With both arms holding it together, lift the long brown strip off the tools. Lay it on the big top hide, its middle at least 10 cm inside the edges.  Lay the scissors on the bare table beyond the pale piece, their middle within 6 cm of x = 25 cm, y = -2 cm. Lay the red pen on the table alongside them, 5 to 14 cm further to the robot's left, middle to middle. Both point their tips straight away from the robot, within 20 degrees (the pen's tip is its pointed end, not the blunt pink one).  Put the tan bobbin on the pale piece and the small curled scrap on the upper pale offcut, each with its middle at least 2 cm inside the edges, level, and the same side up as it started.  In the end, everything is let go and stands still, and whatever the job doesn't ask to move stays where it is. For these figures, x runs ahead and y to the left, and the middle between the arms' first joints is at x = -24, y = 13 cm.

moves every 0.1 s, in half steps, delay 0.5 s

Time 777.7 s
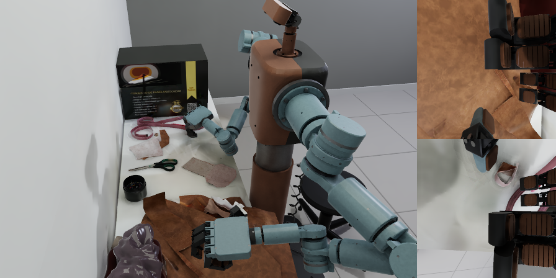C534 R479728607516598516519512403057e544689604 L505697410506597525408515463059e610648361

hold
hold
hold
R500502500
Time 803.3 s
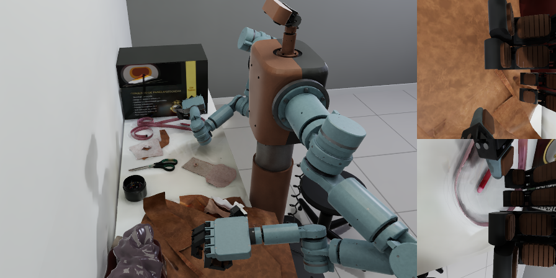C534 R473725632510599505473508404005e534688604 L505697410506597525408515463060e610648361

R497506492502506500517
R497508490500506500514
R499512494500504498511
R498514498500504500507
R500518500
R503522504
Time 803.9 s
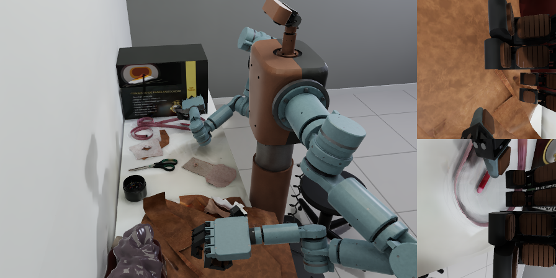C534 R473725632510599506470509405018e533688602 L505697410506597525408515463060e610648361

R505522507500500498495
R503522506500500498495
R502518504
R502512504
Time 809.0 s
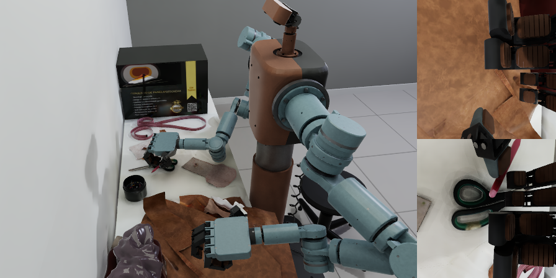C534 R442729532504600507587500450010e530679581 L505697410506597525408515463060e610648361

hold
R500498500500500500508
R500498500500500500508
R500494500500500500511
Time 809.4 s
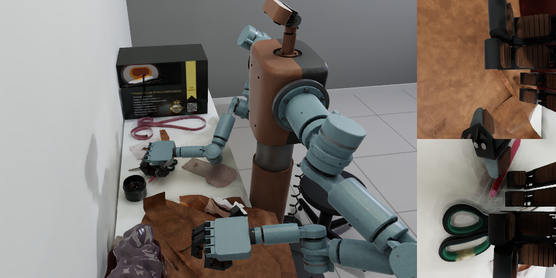C534 R441734527504600508587500451010e528675574 L505697410506597525408515463060e610648361

R500490500500500500509
R503484504506496499506
R507480511512492497500
R512486520525486495507e482520550
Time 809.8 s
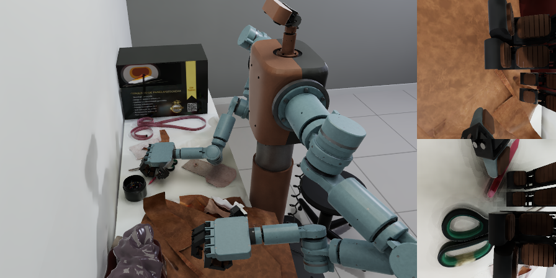C534 R441733527504600508588500452015e528674573 L505697410506597525408515463060e610648361

R517492528537478494506e481520556
R515492524535476496507
R513494524529482495505
R507498513514492498500
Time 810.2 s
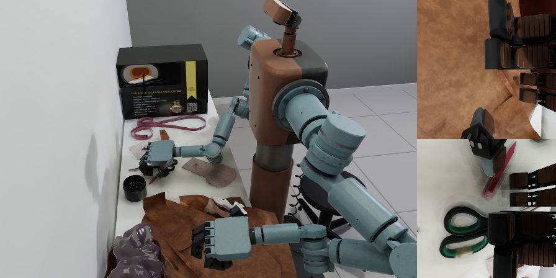C534 R442730528505598517590503456027e527677579 L505697410506597525408515463060e610648361

hold
hold
hold
hold
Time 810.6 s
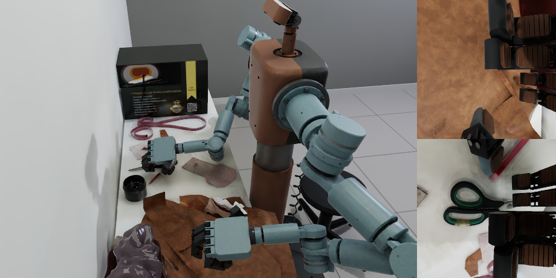C534 R445728533503591541595509471034e526680586 L505697410506597525408515463060e610648361

R502506500498500498500
R504514500
R514514498
R523510495
R528504487
R530502481
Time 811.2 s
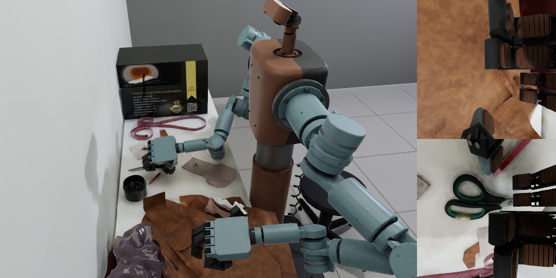C534 R445728533504591541595508471034e526681588 L505697410506597525408515463060e610648361

R527500477
R525500475
R524500471
R520500470
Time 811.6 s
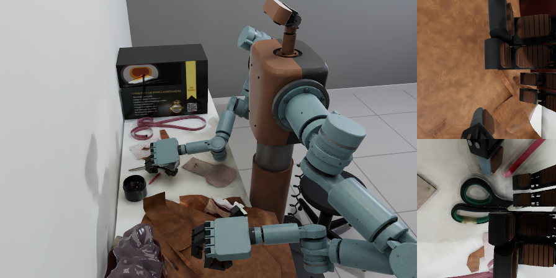C534 R449731532505591540595508471034e528681587 L505697410506597525408515463060e610648361

R513498471
R509498475
R505488489
R502478500e484502512
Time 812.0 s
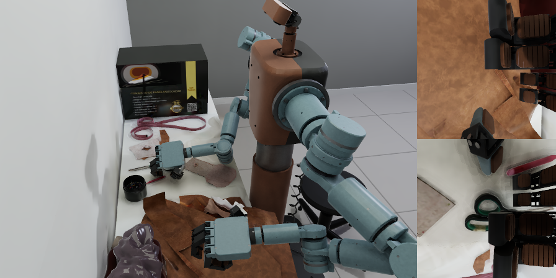C534 R455731527505591540595508471034e531680582 L505697410506597525408515463060e610648361

R508462515500500500506e484514536
R514446532500498500505
R527440546498500500510
R538436553498500500509
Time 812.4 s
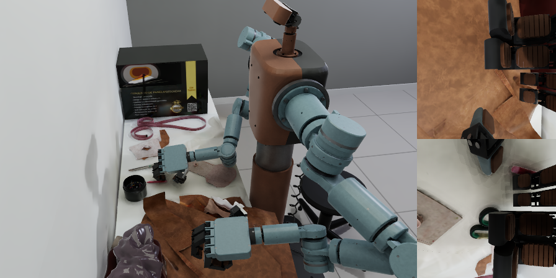C534 R457730522505591541596508472034e532679579 L505697410506597525408515463060e610648361

R559454561490500499506
R578470574486502498500
R587484583486502498500
R591488581484500498500
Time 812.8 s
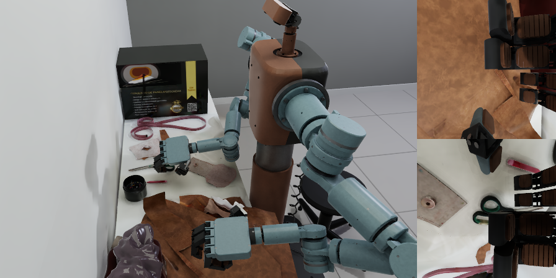C534 R462717529505591541596508472044e533683589 L505697410506597525408515463060e610648361

R583490576488500499500
R575490567490500499500
R542498537
R509502509
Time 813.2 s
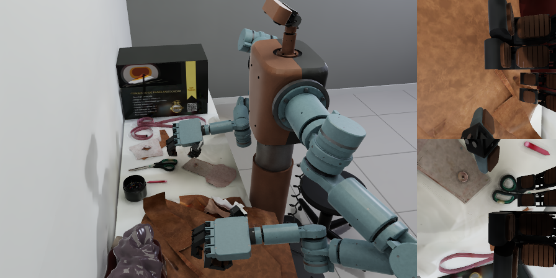C534 R476711543505594533595505470048e541688603 L505697410506597525408515463060e610648361

hold
hold
L489496527500506500500
L477490554498512500500
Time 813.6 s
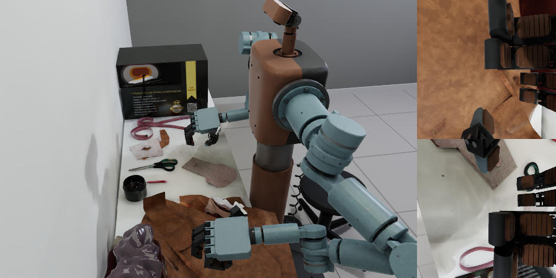C534 R490709557506596526595502470048e550689618 L505697410506597525408515463060e609649361

L466480579498516502500
L458474596496518502500
L456472601496520500500e386560511
L452470611494524501500e411590552
L452464613500522504500
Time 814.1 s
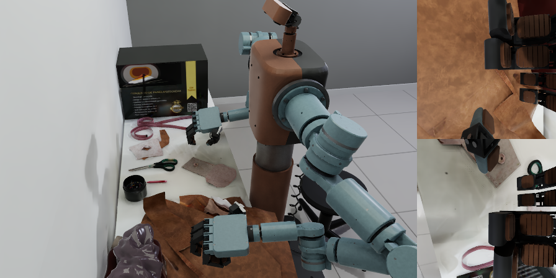C534 R490709556506596526595502470048e551689619 L502697418508597522406514469060e602654362

L457470608500520500500
L467478589500516500500
L471478575502514502500
L485490541500508500500
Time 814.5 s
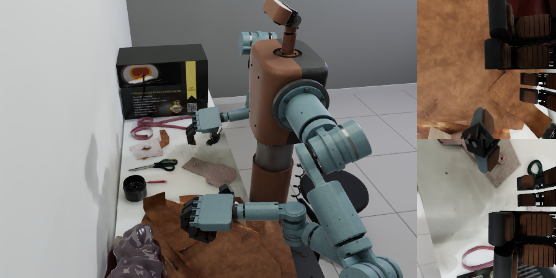C534 R490709556506596526595502470048e551689619 L494693438510598514402513482060e585667368

L495492511
hold
hold
hold
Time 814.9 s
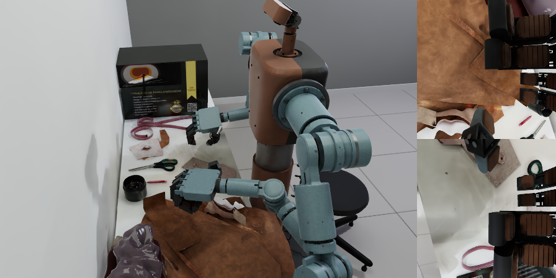C534 R490709556506596526595502470048e551689619 L488689455512599512401513493060e573677377

L511516477494502499492
L523532456488502501492
L536550434480504500488
L545560423476506499490
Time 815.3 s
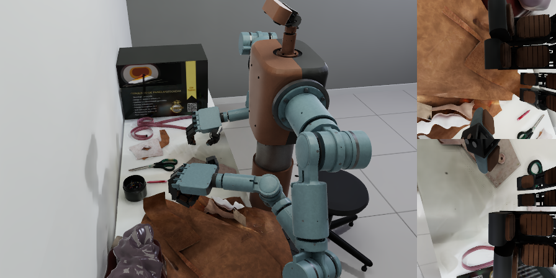C534 R490709556506596526595502470048e551689619 L487688456512599512401513494060e571677378

L548564417474504499488
L548564417472504499489e539424440
L543564431478504497493e524432452
L538564438482506498495
L530566453488504499500
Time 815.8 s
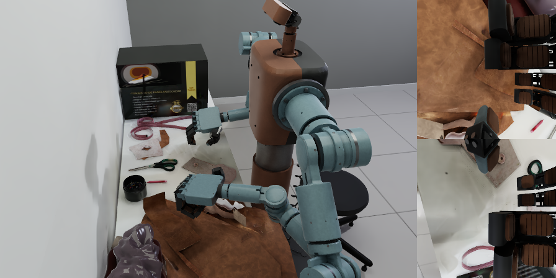C534 R490709556506596526595502470048e551689619 L494697444511599500401511495038e579669369

L524568465494502501500
L517556474
L515546478
L507524489
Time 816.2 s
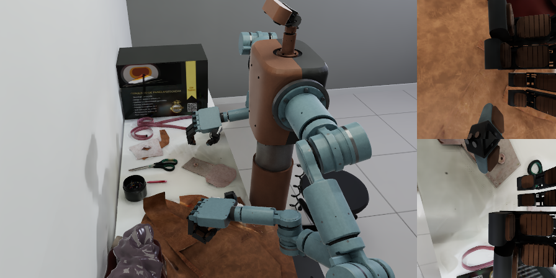C534 R490709556506596526595502470048e551689619 L502710429512598486401512496020e586657359

L502506496
hold
hold
hold
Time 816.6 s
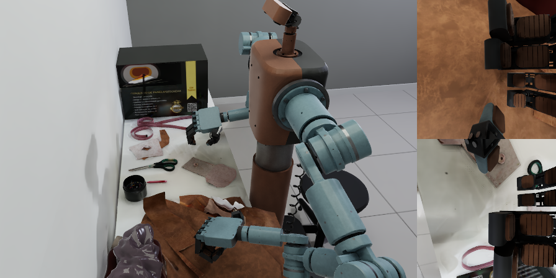C534 R490709556506596526595502470048e551689619 L507722423511598483401511497020e589654357

L500502500
L500504500
L498504500
L498504500
L500504500
hold
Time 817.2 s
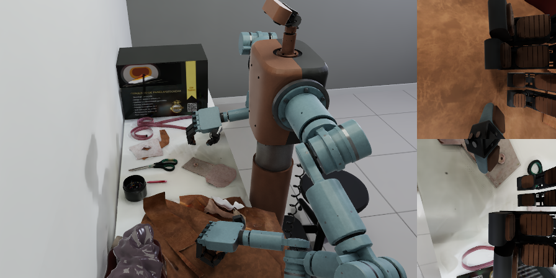C534 R490709556506596526595502470048e551689619 L507723423511598483401511497020e589654358

L500504500
L500506500
L500506500
L500504500
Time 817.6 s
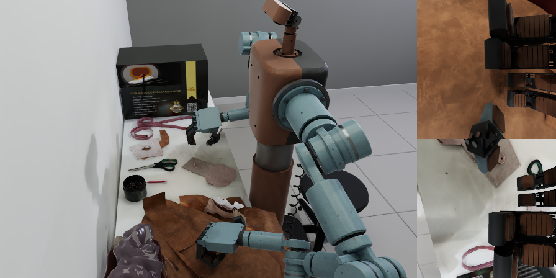C534 R490709556506596526595502470048e551689619 L507724423511598483401511497020e589654358

L500504500
L500504502
L500504502
L500506500
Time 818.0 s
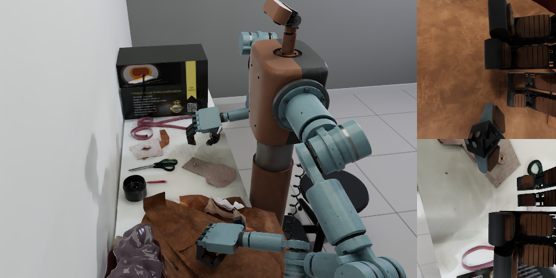C534 R490709556506596526595502470048e551689619 L507725423511598483401511497020e589655358

L500506500
L500504500
L500504500
L500504500
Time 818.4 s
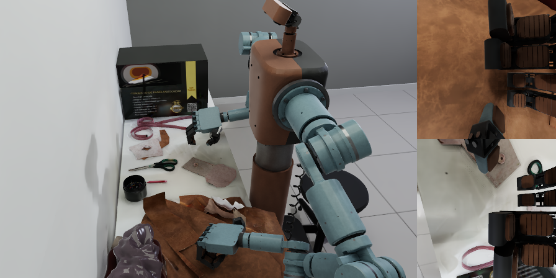C534 R490709556506596526595502470048e551689619 L507726423511598483401511497020e589655358

L500506500
L500500500
L500500500
hold
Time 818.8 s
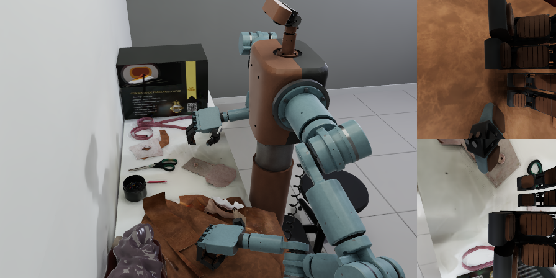C534 R490709556506596526595502470048e551689619 L507726423511598483401511497020e590656359

hold
hold
hold
hold
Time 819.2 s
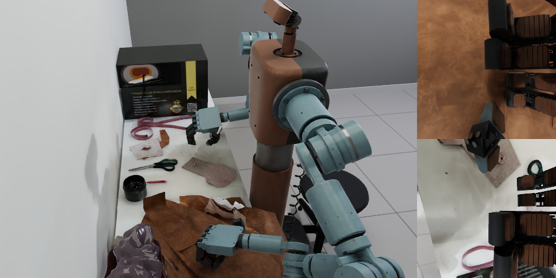C534 R490709556506596526595502470048e551689619 L506727423511598483401511497020e590656359

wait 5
L504502500
L508502501
L506500501
L506500501
L506502501
L506502501
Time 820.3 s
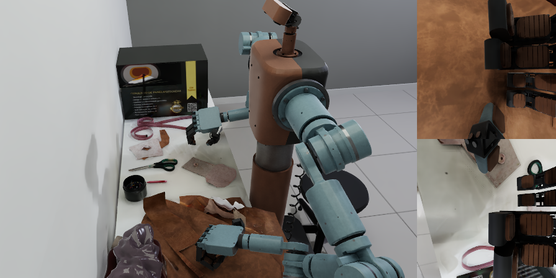C534 R490709556506596526595502470048e551689619 L507727423511598483401511497020e590656359

L506500501
L506500501
L506502501
L506500501
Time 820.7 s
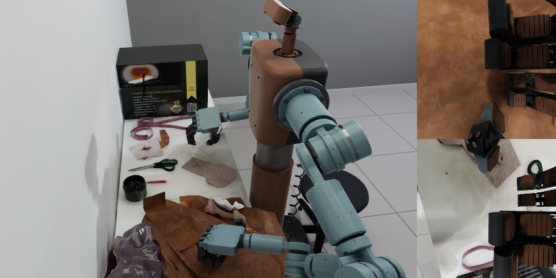C534 R490709556506596526595502470048e551689619 L508727423511598483401510497021e590656359

L506500501
L506502501
L504502500
L504500500
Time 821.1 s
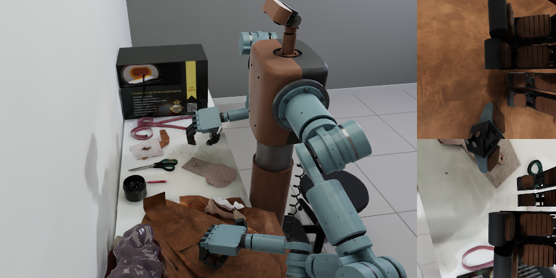C534 R490709556506596526595502470048e551689619 L509727423511598483401510497021e590656359

L506500503
L506502503
L506502501
L506500501
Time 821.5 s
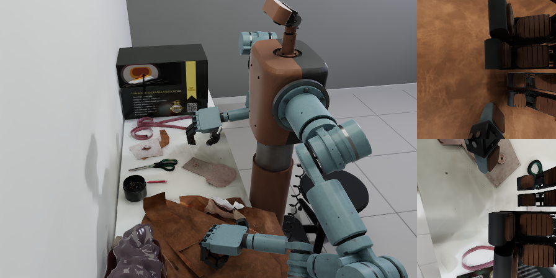C534 R490709556506596526595502470048e551689619 L509727423511598483401510497021e591655359

L504500500
hold
hold
hold
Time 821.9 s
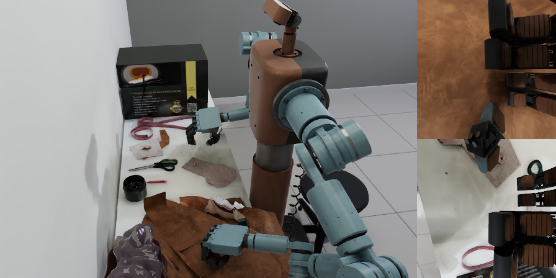C534 R490709556506596526595502470048e551689619 L510727424510598483401510497021e591655359

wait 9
L504500500
L508500501
L510502501
L508502501
L506502501
L508502501
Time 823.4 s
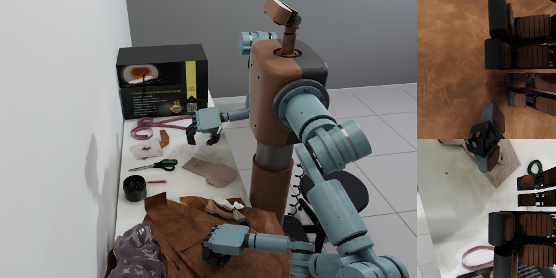C534 R490709556506596526595502470048e551689619 L511727424511598483401510497021e591655359

L508500501
L508500501
L508502501
L508502501
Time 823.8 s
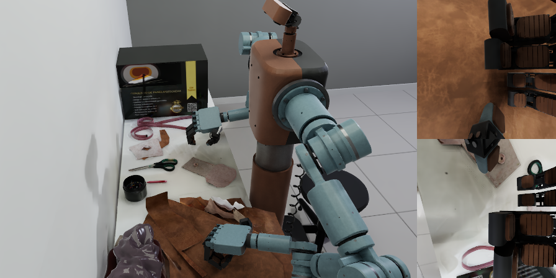C534 R490709556506596526595502470048e551689619 L512727424510598483401510497021e592655359

L506502501
L506502501
L506502501
L506502501
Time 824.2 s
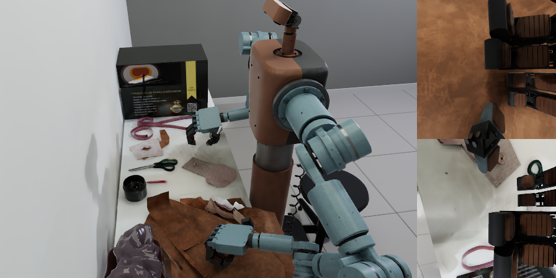C534 R490709556506596526595502470048e551689619 L514727424510598483401510497021e592654359

L506500501
L506500501
L506502503
L506502503
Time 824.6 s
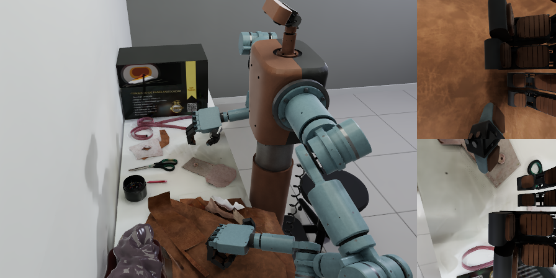C534 R490709556506596526595502470048e551689619 L515727424510598483401510497021e593654359

L506502501
L506502501
L506500501
L504500500
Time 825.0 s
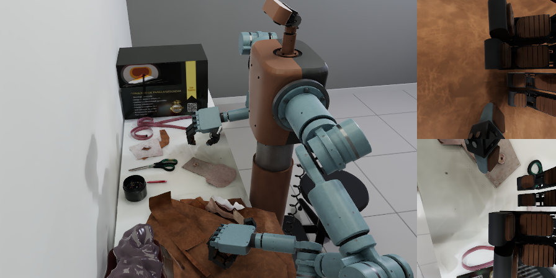C534 R490709556506596526595502470048e551689619 L515727424510598483401510497021e593654359

hold
hold
hold
L500500500
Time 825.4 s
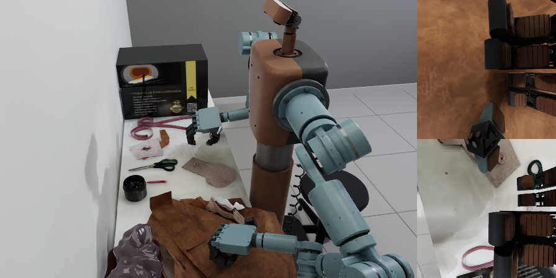C534 R490709556506596526595502470048e551689619 L516727424510598483401510497021e593654359

hold
L500498500
hold
hold
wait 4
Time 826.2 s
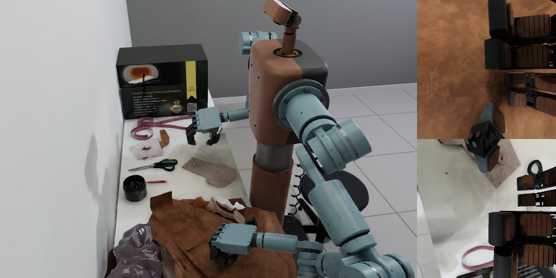C534 R490709556506596526595502470048e551689619 L516727424511598483401510497021e593653358

L500488500
L500478500
L493458505500500500508
L489442509500500500507
L484426514502500500515
L478414519502500500514
L477410523502500500519
L475410523502500500514
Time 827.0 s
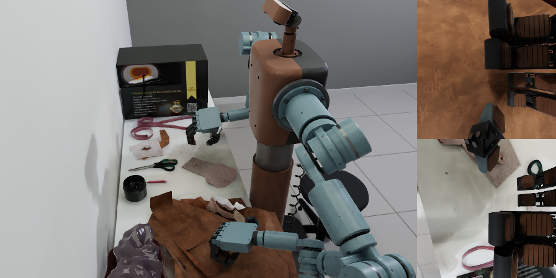C534 R490709556506596526595502470048e551689619 L516722425511598482401511497023e592651357

L480422520504500500515
L478428515502500502510e399464482
L485456508500500502505
L491482505
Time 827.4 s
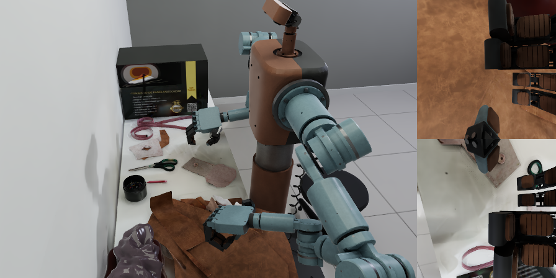C534 R490709556506596526595502470048e551689619 L512705428511598481401511497045e586646354

L496496502
hold
hold
hold
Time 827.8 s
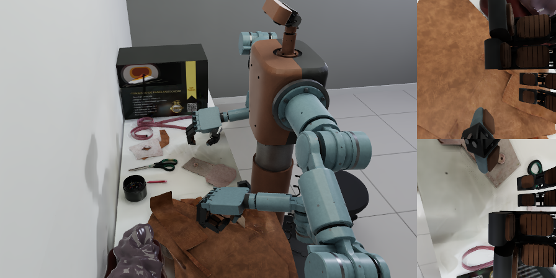C534 R490709556506596526595502470048e551689619 L509692430511598482401511496059e574642351

hold
hold
hold
hold
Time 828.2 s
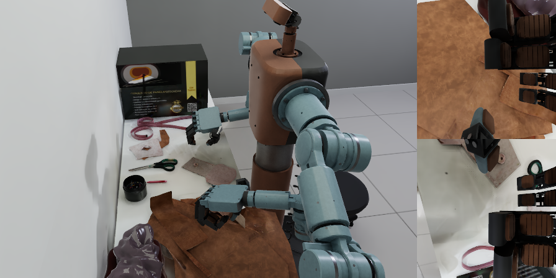C534 R490709556506596526595502470048e551689619 L509692431512598482401511496059e572642351

hold
hold
hold
hold
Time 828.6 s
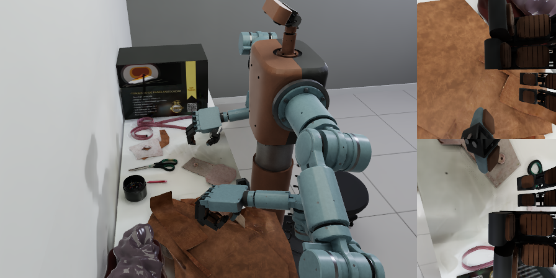C534 R490709556506596526595502470048e551689619 L509692431512598482401511496059e572642351

hold
hold
hold
hold
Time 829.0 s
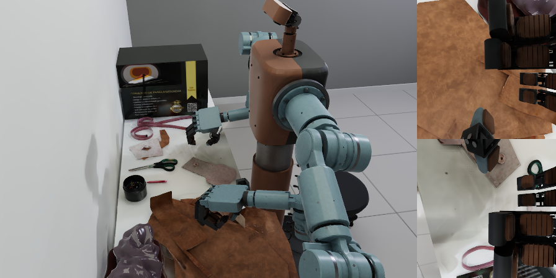C534 R490709556506596526595502470048e551689619 L509692431512598482401511496059e572642351

done
